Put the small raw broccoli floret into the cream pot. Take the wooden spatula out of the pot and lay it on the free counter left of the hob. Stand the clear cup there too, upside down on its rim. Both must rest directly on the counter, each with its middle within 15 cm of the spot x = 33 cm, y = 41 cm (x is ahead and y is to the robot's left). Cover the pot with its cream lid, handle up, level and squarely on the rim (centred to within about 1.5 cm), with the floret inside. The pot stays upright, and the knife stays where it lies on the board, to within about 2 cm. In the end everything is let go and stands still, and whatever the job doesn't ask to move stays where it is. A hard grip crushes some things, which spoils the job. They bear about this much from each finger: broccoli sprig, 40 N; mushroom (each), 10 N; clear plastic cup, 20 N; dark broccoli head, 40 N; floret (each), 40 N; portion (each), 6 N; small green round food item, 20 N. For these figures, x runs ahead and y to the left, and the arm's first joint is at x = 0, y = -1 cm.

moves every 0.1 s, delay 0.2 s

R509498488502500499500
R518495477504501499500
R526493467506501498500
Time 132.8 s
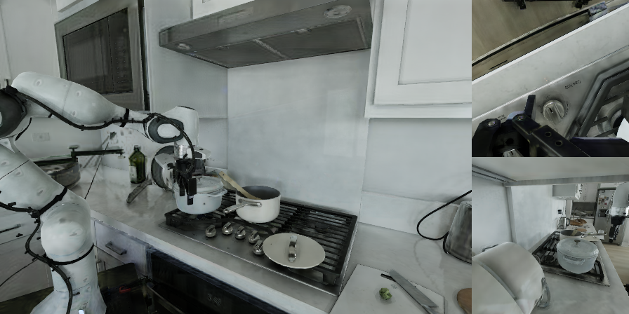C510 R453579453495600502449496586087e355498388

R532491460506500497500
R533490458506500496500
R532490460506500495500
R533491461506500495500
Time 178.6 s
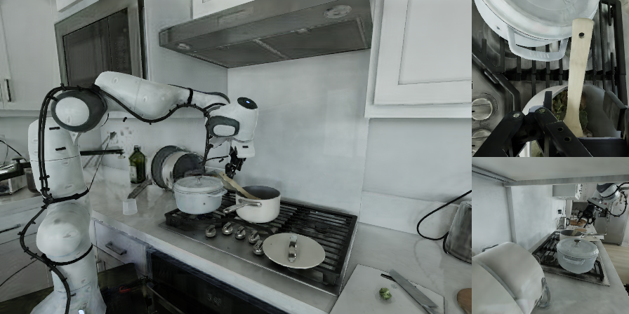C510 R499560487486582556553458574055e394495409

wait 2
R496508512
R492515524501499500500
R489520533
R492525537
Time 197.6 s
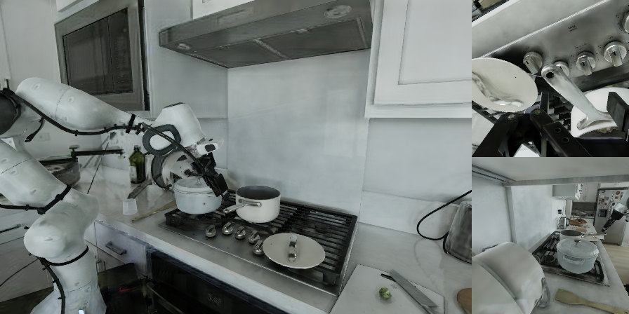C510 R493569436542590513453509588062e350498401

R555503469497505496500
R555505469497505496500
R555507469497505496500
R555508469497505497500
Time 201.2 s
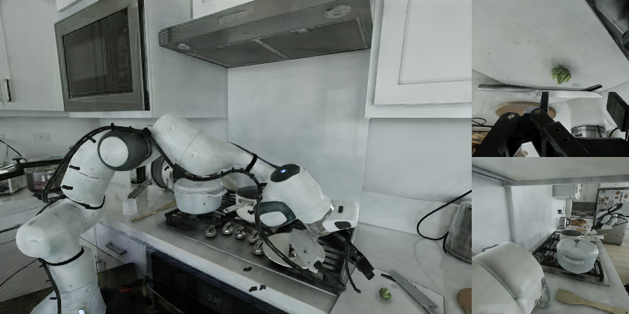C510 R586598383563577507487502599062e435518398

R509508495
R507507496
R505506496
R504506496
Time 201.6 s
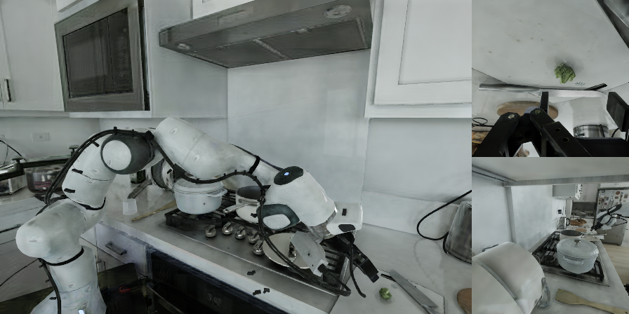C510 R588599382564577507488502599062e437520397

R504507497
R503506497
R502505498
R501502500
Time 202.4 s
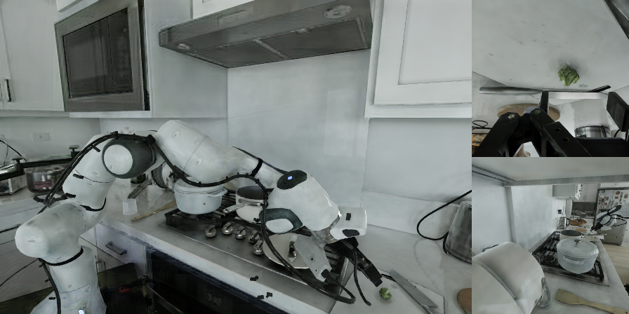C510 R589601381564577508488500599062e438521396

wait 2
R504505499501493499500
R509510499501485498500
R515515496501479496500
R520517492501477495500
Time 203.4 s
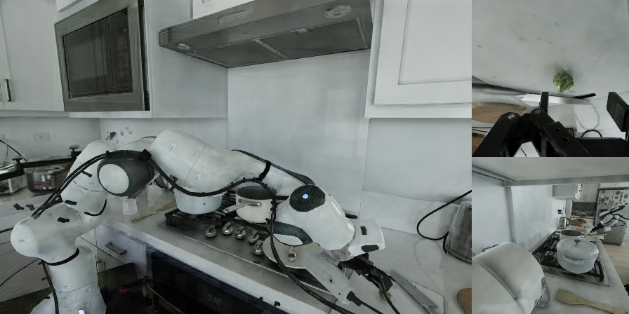C510 R592606381560575529457499590062e442529386

R525518506501495497500
R519513507500497498500
R515511505
R513510504
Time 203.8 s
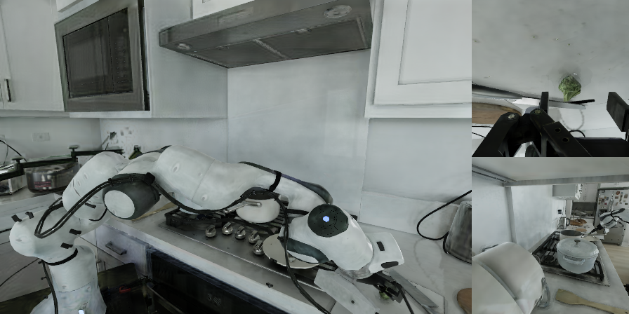C510 R598611382559572536449499586062e446538382

R511510503
R509510502
R508511502
R508512502
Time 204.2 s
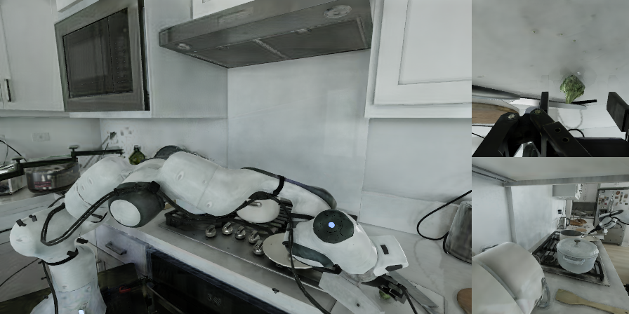C510 R600612383560571537448499586062e449542382

R506510501
R505510500
R505509500
R504508499497501502500
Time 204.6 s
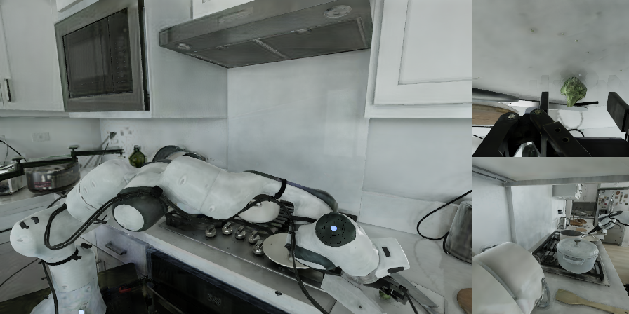C510 R602614384560571537448499586062e450544383

R503508499497501502500
R502507498497501502500
R501507497497501502500
R500507497497501502500
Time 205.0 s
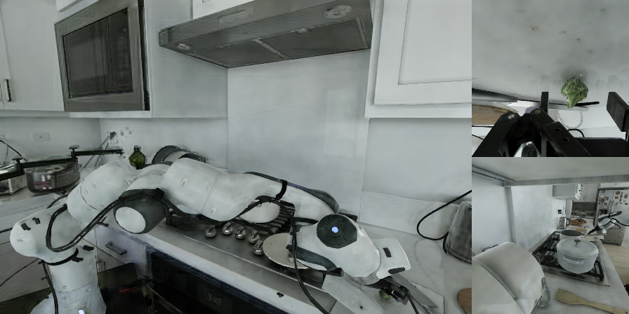C510 R603614385560570538448499585062e450545383

R500507497497501502500
R500506498498501502500
R501504499
R501502500
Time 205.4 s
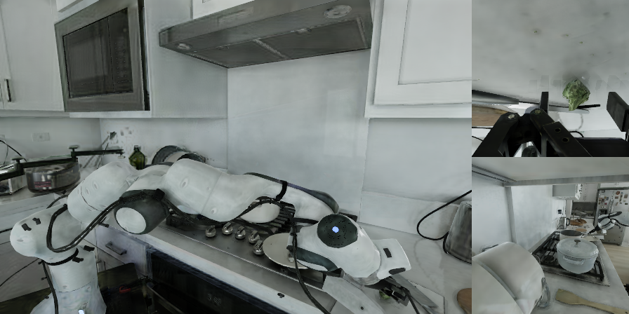C510 R603615384560572536448500585062e450546383

hold
hold
R499500499500500500461
R499500499500500500461
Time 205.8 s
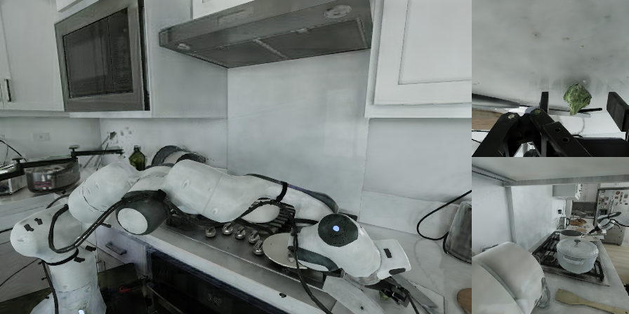C510 R603616384559572536449500586062e451547384

R499500500500500500464
R499500500500500500473
R499500500500500500483
R499500500500500500492
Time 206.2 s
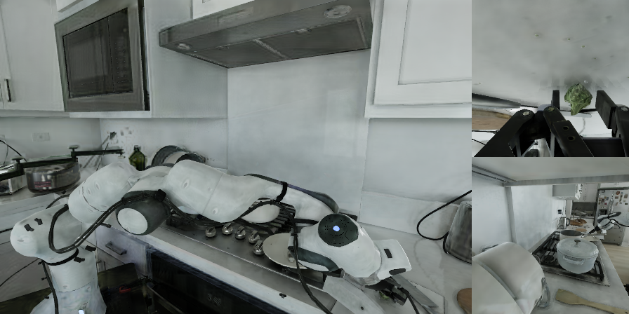C510 R603616384559572535449500586031e451547384

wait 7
R498488499
R496476498
R495465498
R492457497
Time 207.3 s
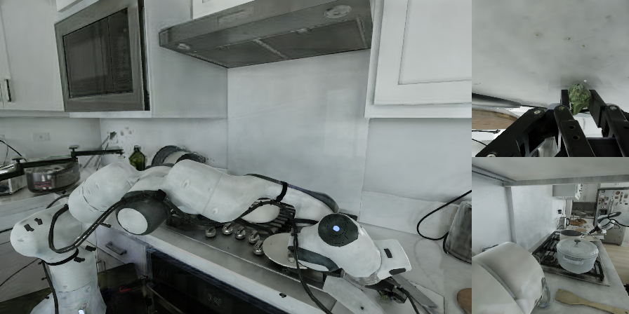C510 R603615384560572535449500586023e450546384

R492467498
R491481498
R492494499
R492501499
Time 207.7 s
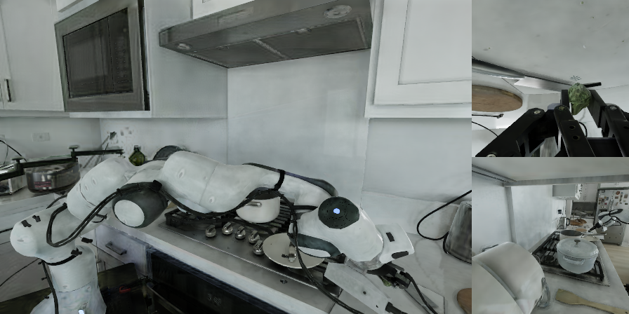C510 R603604383561571536449501586023e449542384

R493502500
R493500500
R494499500
R495498500
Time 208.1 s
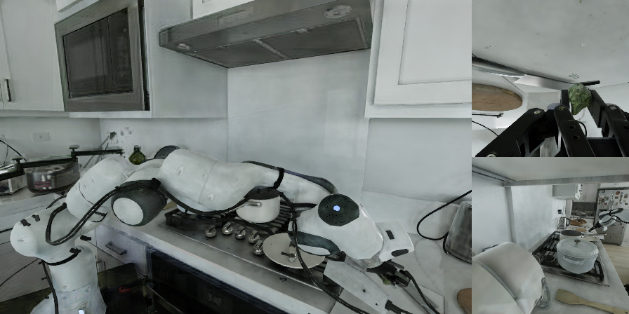C510 R602605383560572536449500586023e449541384

R497498500
R498499500
hold
hold
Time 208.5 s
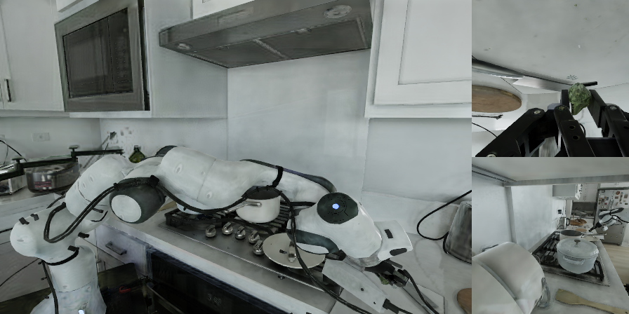C510 R601604383559572535449500586023e448540384

hold
hold
hold
R502499500
R502499500
R502499500
R502499500
R502499500
R502499500
R502499500
R502499500
R502499500
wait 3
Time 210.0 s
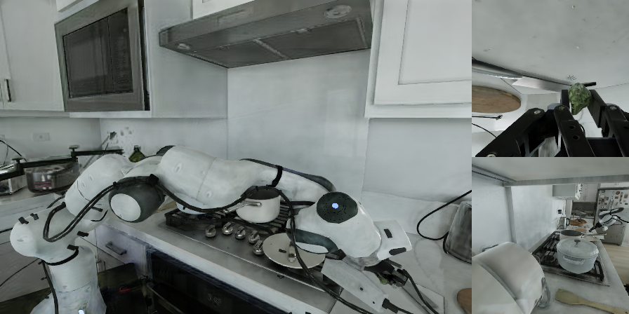C510 R601604383559572535449500586023e448539384

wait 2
R493496512500501501500
R485491523499501502500
R477486533499501503500
R470483538498502504500
R464482538497503504500
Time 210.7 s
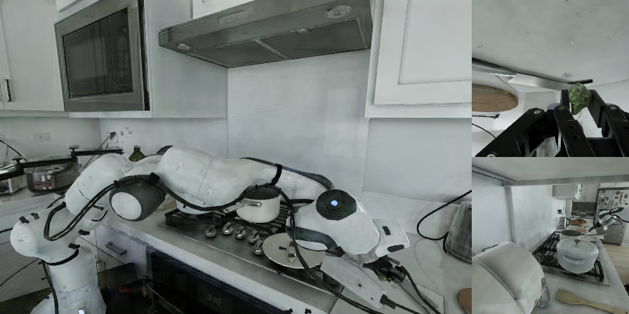C510 R600602388558573536448499586023e447537385

R461483535496503504500
R458484533495503505500
R457485532495503505500
R458486531496504505500
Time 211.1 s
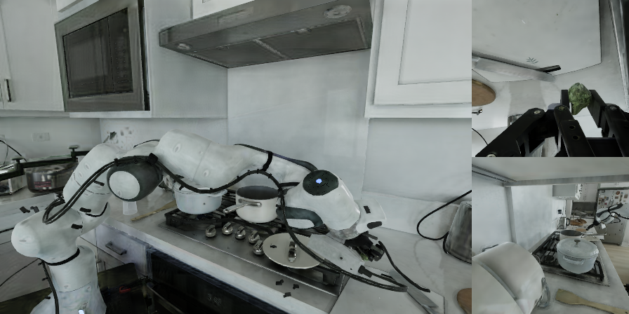C510 R594596401556575535449498586023e442527391

R458486532496504504500
R458486532496504504500
R459486532496503504500
R460485532496503504500
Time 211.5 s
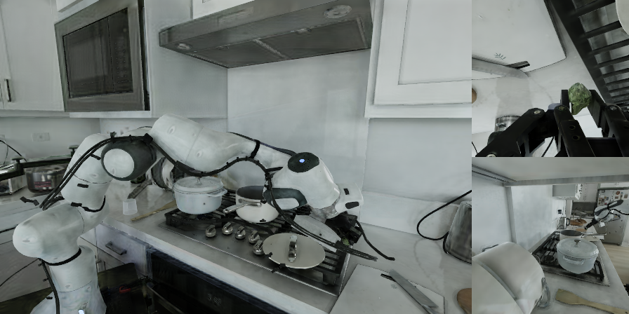C510 R586591412553578533451498587023e435518396

R460484531496503503500
R461485531496503503500
R461485532497503503500
R462485532497503503500
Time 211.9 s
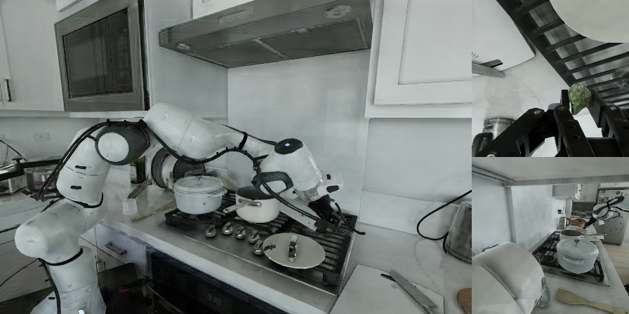C510 R577586423550581530452498588023e429512401

R462485533497503503500
R462485533497503503500
R462484533497503504500
R461485533497502504500
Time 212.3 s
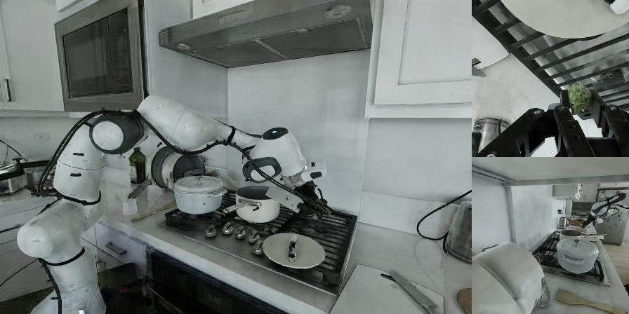C510 R569581435549583527454498589023e422507405

R461485533497502504500
R461485533498502504500
R462485533498502504500
R462486533497502505500
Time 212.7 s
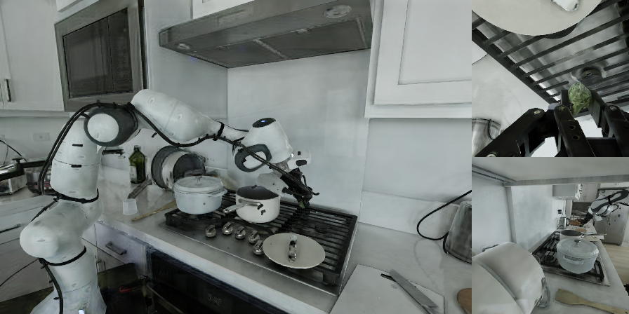C510 R561575446547585524456499590023e416503409

R462487533497502505500
R463487533497502505500
R463490534497502506500
R463492535497502507500
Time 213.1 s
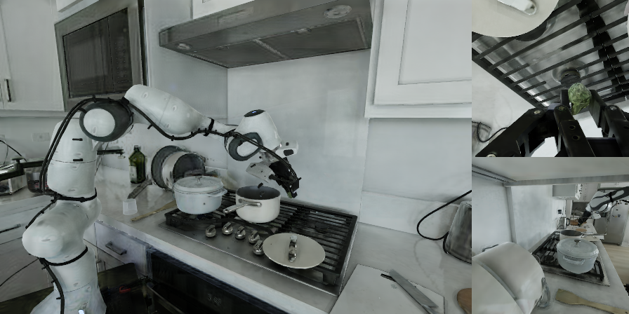C510 R553570457543588521457499591023e411501411

R464493536496501508500
R465495538496501509500
R467496539496502510500
R469497540495502510500
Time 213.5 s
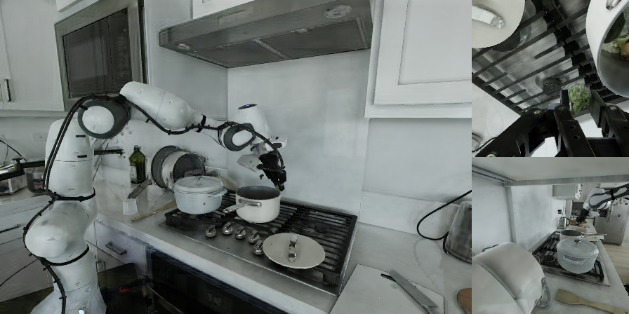C510 R542569468537591517459499591023e407499413

R471501541495502510500
R474506542495502511500
R477511543495502511500
R482523538496501510500
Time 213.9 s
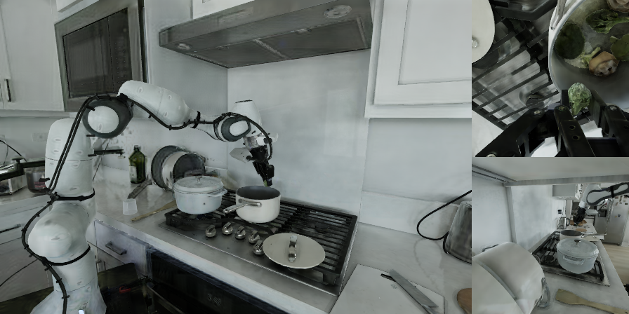C510 R532568479527595511462500592023e407500416

R487533533497501509500
R490539528497501507500
R494544520498500505500
R497547514499500503500
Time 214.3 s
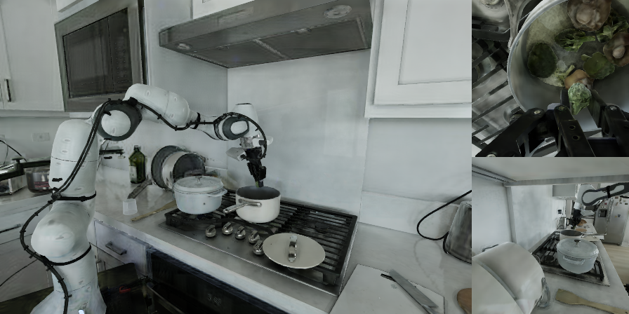C510 R526575488519598507464500593023e411502420

R499548510
R500551507
R499542506
R499531505
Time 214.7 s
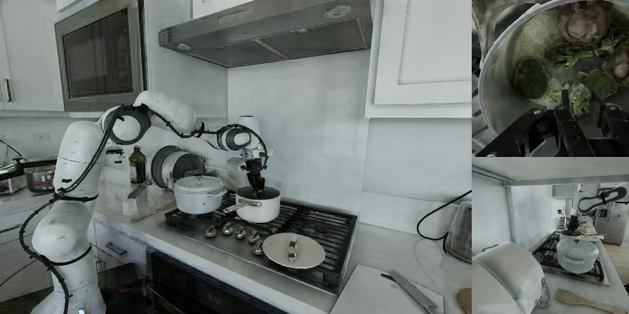C510 R525589491515599505464501593023e415505422

R499519504
R499511503
R499506503501499499513
R499504503501499499513
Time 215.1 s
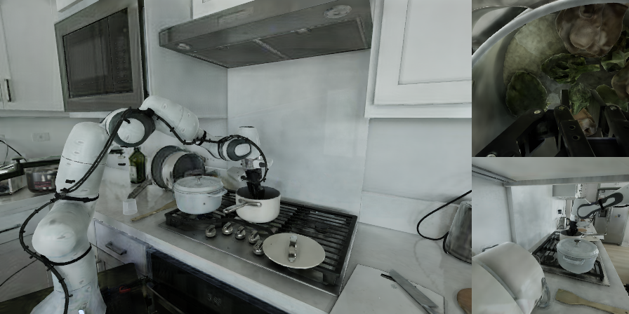C510 R525596491515599505464501593023e417506423

R499504503501499499510
R499504503
R499504503
R499503503
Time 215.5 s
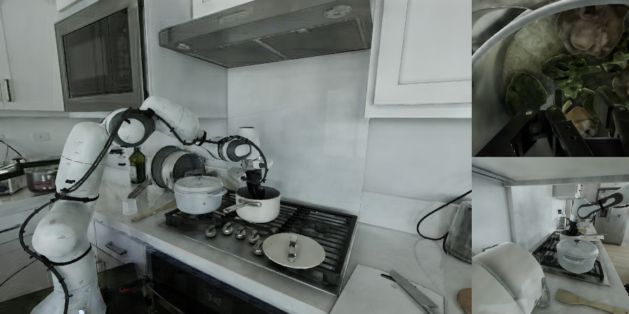C510 R525597491515599505464500593036e417506423

R499502503
R499501502
hold
hold
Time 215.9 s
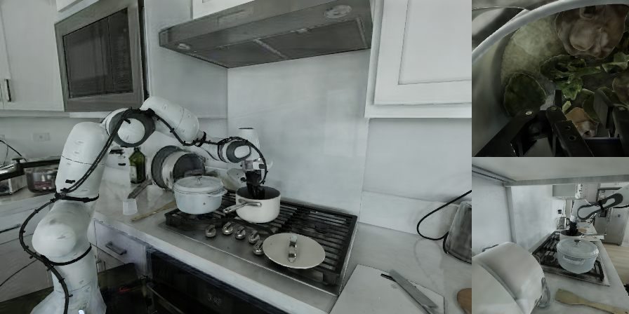C510 R525597492516599506464500593036e417506423

hold
R499476500
R499454500
R500432501
R500420501
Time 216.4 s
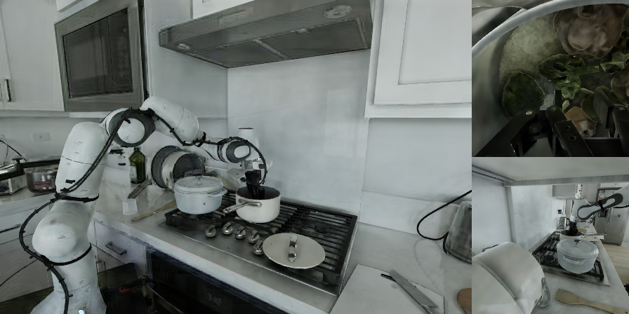C510 R526595492517598506464500593036e416505422

R503417504
R508421507
R507447507501499503500
R506472507501499503500
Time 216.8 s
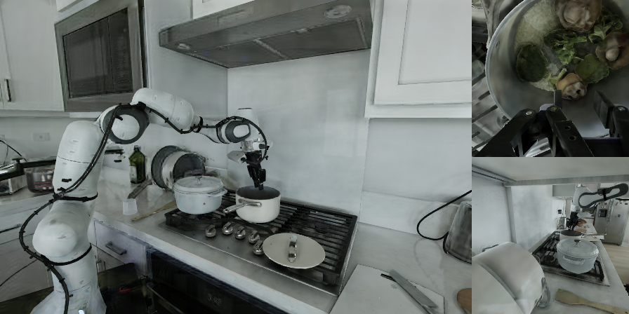C510 R527571492519598505464502593036e413504422

R504493506501499504500
R502503506500499505500
R501504505500499505500
R500501504500499504500
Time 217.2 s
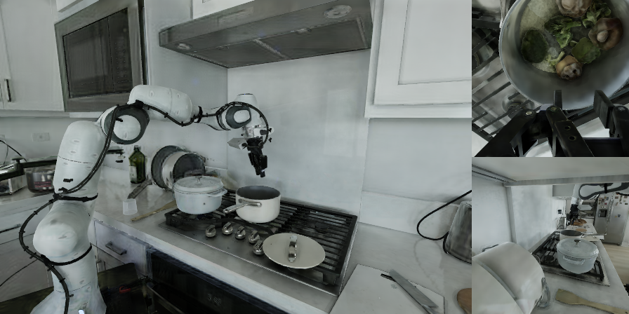C510 R528563493519598506464502593036e414504423

R501499504501499503500
R500497503
R500497501
hold
